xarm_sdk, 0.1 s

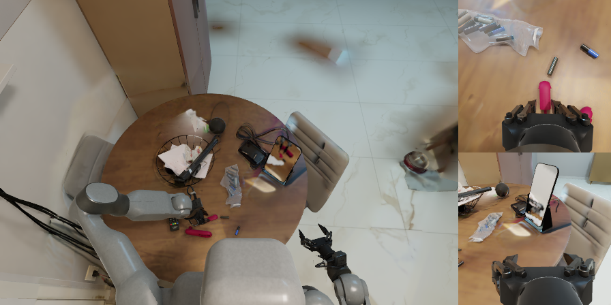R 298 -330 179, 80 21 -56, 25 -97 0, 89. L 384 124 25, 12 -33 -94, -94 -34 0, 31. Camera 19 -13 1325, 50 2 -87, 0 -100 -2
right.set_servo_cartesian([297.6, -329.8, 179.4, -179.5, -55.7, 14.1])
right.set_gripper_position(850)
left.set_servo_cartesian([383.7, 123.6, 24.9, 179.8, -20.6, -69.9])
left.set_gripper_position(291)

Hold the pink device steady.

left.set_servo_cartesian([382.0, 121.6, 29.9, 179.6, -20.8, -70.0])
